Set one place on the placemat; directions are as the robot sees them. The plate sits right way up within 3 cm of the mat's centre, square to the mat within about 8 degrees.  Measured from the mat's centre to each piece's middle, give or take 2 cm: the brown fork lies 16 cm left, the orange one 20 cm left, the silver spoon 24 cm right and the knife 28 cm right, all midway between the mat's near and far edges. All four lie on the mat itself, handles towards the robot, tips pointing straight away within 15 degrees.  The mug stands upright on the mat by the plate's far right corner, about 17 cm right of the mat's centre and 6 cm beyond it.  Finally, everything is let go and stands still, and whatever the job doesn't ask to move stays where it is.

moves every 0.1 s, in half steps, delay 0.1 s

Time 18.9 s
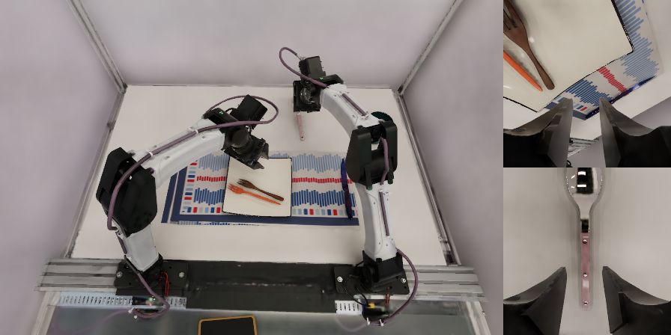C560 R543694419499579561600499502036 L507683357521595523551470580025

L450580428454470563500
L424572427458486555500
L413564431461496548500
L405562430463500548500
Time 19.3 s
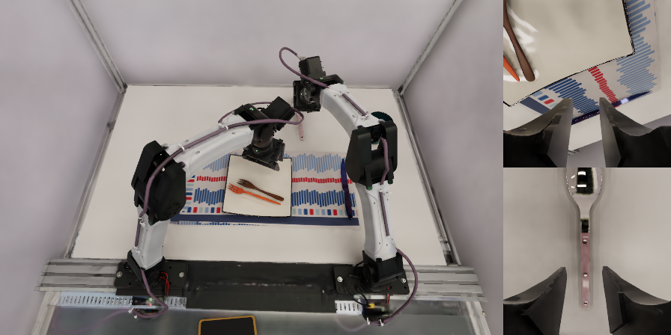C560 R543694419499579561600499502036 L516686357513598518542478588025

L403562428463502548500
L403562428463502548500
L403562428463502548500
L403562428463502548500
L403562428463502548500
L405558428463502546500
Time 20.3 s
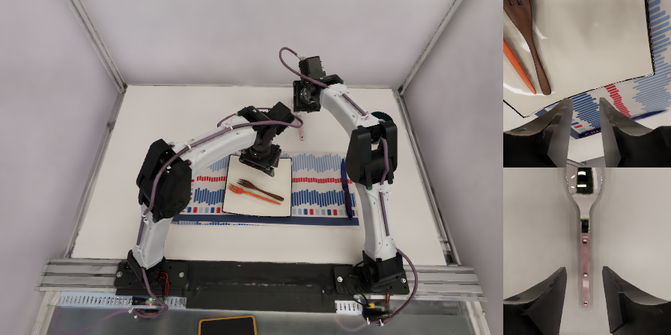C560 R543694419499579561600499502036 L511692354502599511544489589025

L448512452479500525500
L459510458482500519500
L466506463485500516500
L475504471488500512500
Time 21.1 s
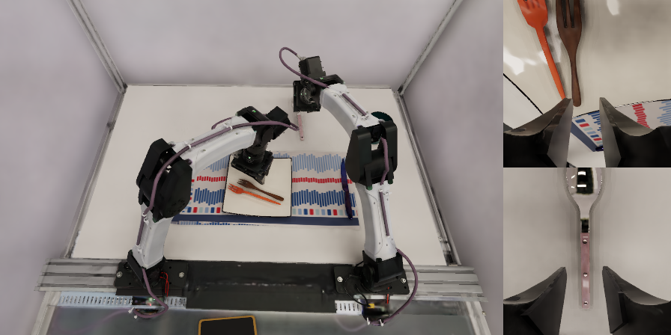C560 R543694419499579561600499502036 L504693349492600502544502590025

L506498501
L508498501
L508496501
L508496501
L508496503
L506496503
R498498510506500501500 L519498507508498489500
R494498519512500502500 L532500512513496482500
R492512523515498505500 L531516508514496478500
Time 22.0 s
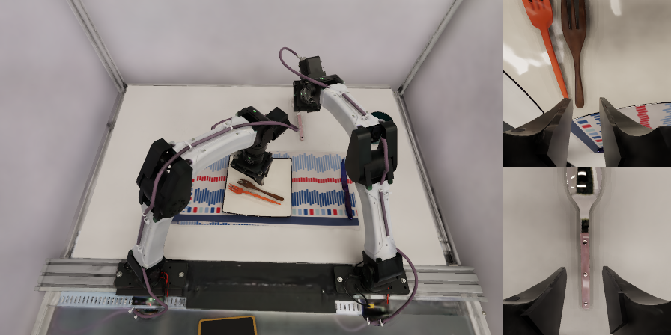C560 R543694420499578562600500502036 L505695349492600502544502590025

R492524523515498505500 L526524503514494476500
R493538515511498504500 L515528497511496482500
R492540511509498504500 L513526498511496486500
R493536507506498503500 L510518502508496489500
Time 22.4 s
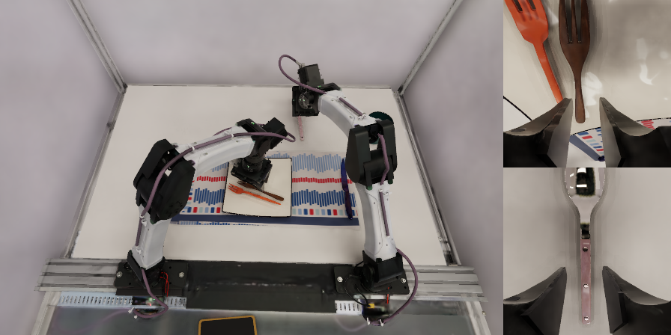C560 R543702421499577564600500502036 L505703347496600503544500590025

R496536501502498502500 L506514501505496493500
R498522502 L499502504507498495500
R502520500500500500500 L495496507507498497500
R500516498 L495494505506498499500
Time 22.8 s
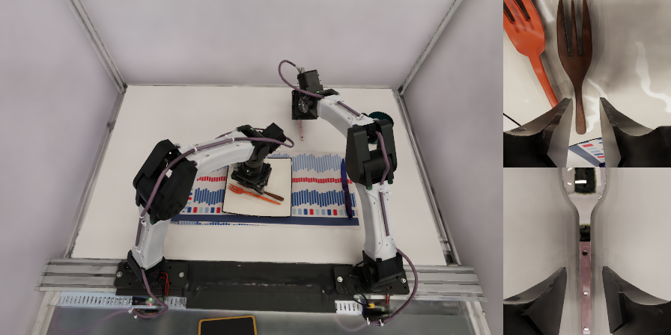C560 R543705420498577564600500502036 L504706346496600503544499590025

R500512500 L497488506507498497500
R498512500 L499488504507500497500
R500512500 L497488506507500497500
R500512500 L497488506507500497500
R500512500 L497488506507500497500
R500512500 L499488506507500497500
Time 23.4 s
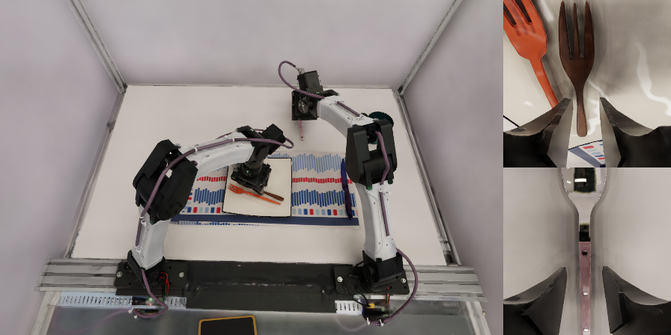C560 R543705420498577564600500502036 L504707346496600503544499590025

R500510500 L501484506507500497500
R500508498 L501488506
R500504498 L499496504
L498504502
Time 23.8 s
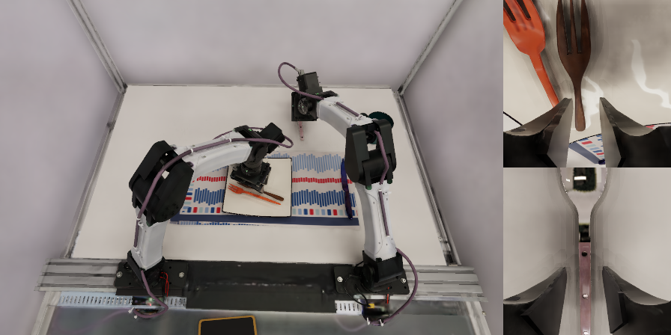C560 R543707420499577564600500502036 L504704347498600506544495590025

L498506500
R498496502 L498506498
R498496502 L498504498
R498496502 L498504498
R500496502 L498504500
R500496502
R500496502 L500504498
hold
R498496502
R500496502
hold
R500496502
R498496502
R498496502
R500502500 L498508500498498502500
R500506500498500500500 L496512497497498504500
R500514498 L494520497495500505500
R501524496494500499500 L495528495493500507500
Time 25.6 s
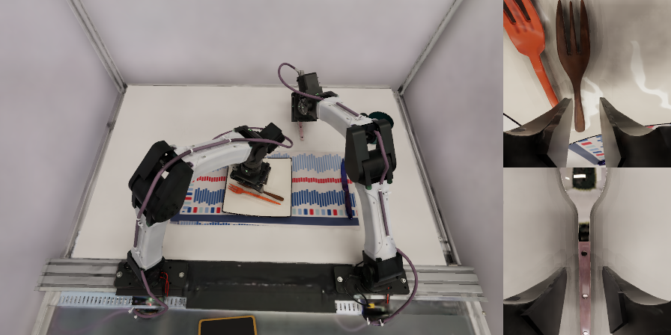C560 R543707420499577564600500502036 L504705347497600506544496590025

R501530494492500499500 L493532495493500507500
R501534492492500499500 L493532493493500507500
R502534490492500499500 L495528493493500507500
R502534488492498499500 L494536491492500509500
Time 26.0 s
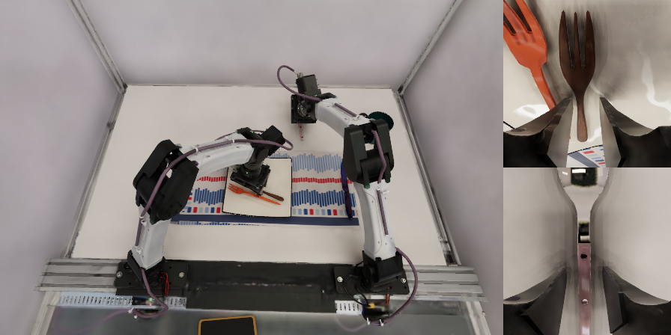C560 R543710420499578562600500502036 L504708347495600504544499590025

R502544486490500498500 L492542490490500510500
R503552484488498498500 L490550490490500512500
R501560482486500498500 L488550490490498510500
R504568480485500495500 L488552490490498510500
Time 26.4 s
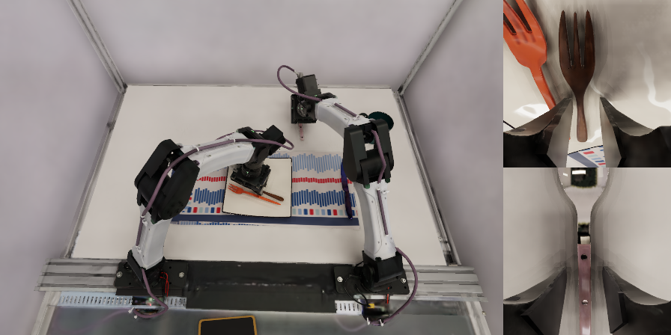C560 R543710421499578563600500502036 L504708347494600503544500590025

R502570476485498495500 L488552490490498510500
R507572473483498495500 L488552490490500510500
R508574469483500495500 L488552490490500510475
R508574467480500496500 L488554488490500510475
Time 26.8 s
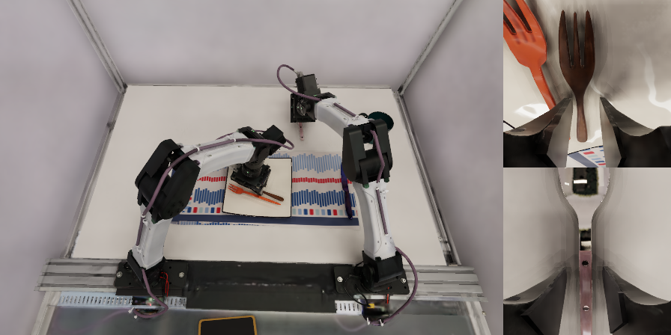C560 R543710422499577564600500502036 L504708347494600503544500590018

R508574467480500496464 L484554487490500512483
R508576465480500496464 L478554478485500514495
R507576463478498496475 L474544475485500516495
R505578458476498496489 L470532472485500516495
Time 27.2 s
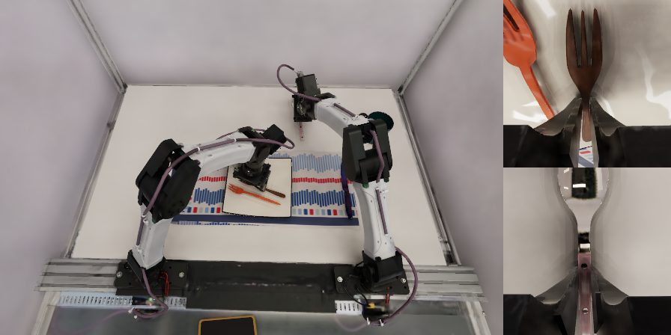C560 R543710423500576565600499501011 L505708348495600504544498590007

R508568457476498496489 L471504470485500516495
R508560455474498495489 L469476470485500516495
R510532453477498494490 L474448475488500512495
R510506453477498494490 L486422487495500505495
R510474457479498494490 L504422503503500496495
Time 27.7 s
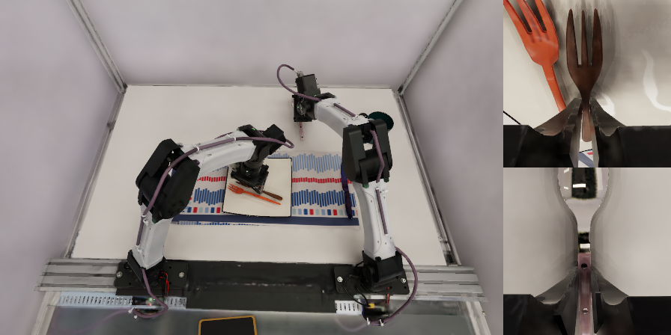C560 R543710423500576564600499501011 L502705345490600500544505590007

R511442463484498497490 L513428508508500491495
R506424477492498499490 L509442506506500491495
R501406494502498500490 L507452505505500493495
R495404505509498504490 L506460503505500495495
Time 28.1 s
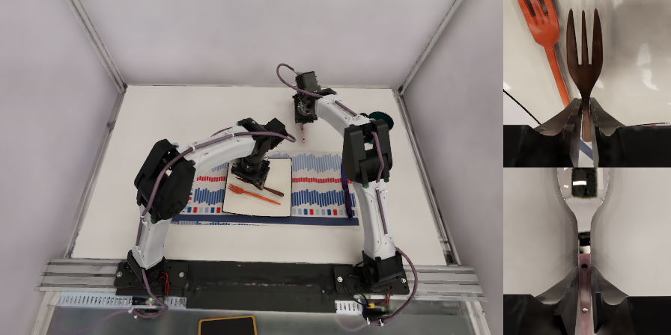C560 R544708418501583556600497502011 L503701346491600501544503590007

R491406515515500505490 L506462501503500494495
R494420513515500505490 L506464503503500494495
R494426511513500504490 L505464505505498495495
R498424514515500505490 L506468503505500495495
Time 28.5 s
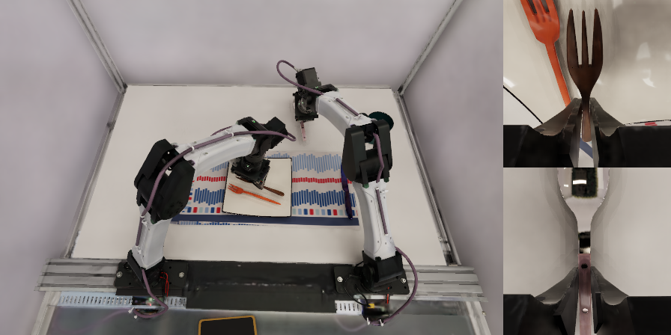C560 R544706418501583556600497502011 L503699346492600501544502590007

R498424514515500505490 L504476501
R495424515515500505490 L500488500
R495424515515500505490
R495426515515500505490 L498508498
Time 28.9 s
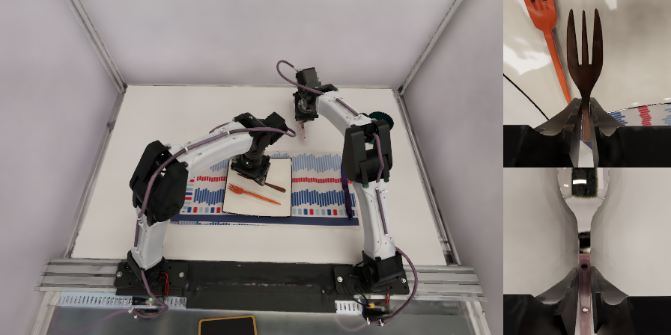C560 R544706418501583556600498502011 L504695347494600503544500590007

R496432513515500505490 L500508500
R496450509511500504490 L500508500
R499478506 L500508500
R500506502 L500506500
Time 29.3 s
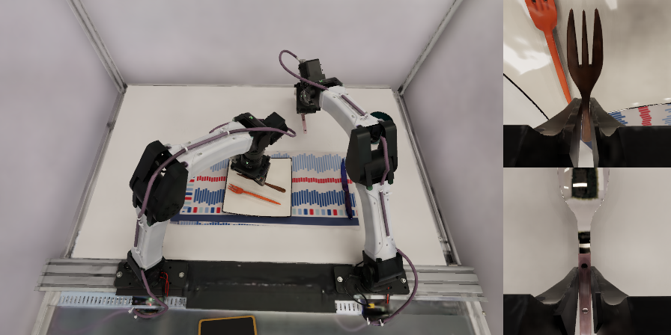C560 R543694420499578563600500502011 L504695347494600503544500590007

R500522500 L500506500
R500524500 L500506500
R500524500 L500506500
R500522500 L500506500
R500524498 L500506500
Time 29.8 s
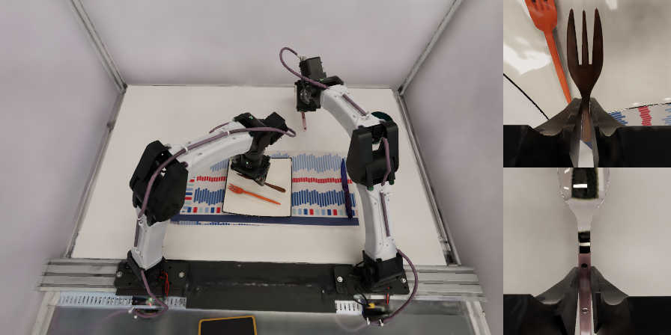C560 R543694420498577563600500502011 L504695347494600503544500590007

R501524496 L500506500
R501524496 L500506500
R501524496494500497490 L500506500
R501524494494500497490 L498506500
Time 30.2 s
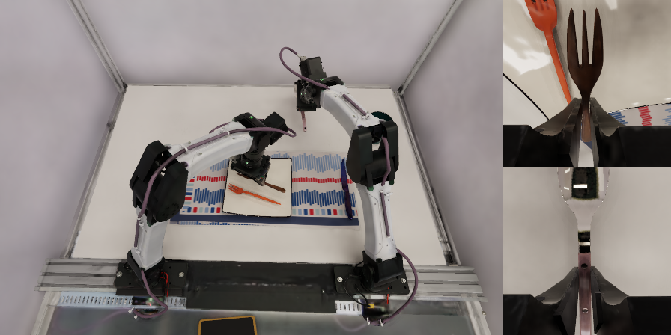C560 R543694421498577564600500502011 L504695347494600503544500590007

R503520494 L498506500
R505508497 L498506498
R503498496 L498506498
R502496498 L498504498
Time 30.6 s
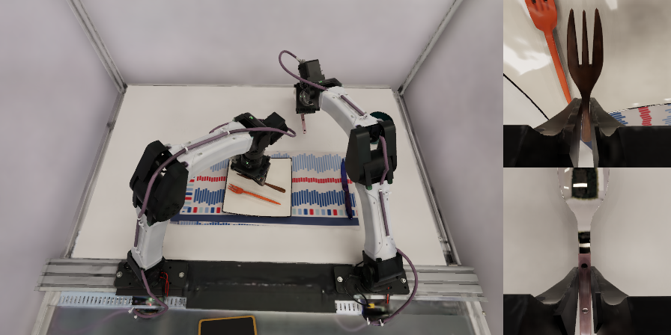C560 R543697420499578562600500502011 L503696347494600503544500590007

R502496498 L498504500
R502498498
R502496498
hold
R502498498
R503492496504502501490 L489500502500518498495
R503486494509504504490 L481500507500536498495
R512482468511506504490 L458500509501564496495
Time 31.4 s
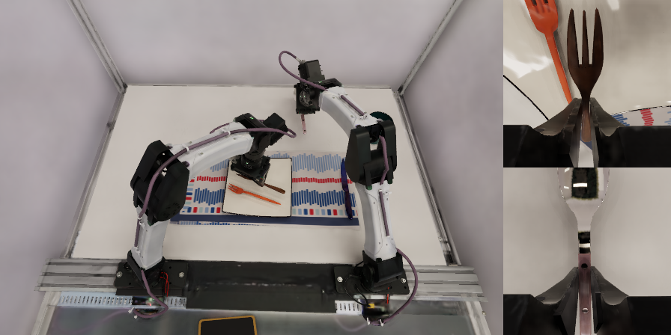C560 R544700419499580560600499502011 L502697346492600502548502588007

R518460444517508505490 L440492518501584492495
R528430414523510506490 L410488526504604491495
R532410402529510507490 L395476530506618487495
R534416388527510507490 L390468535509624485495
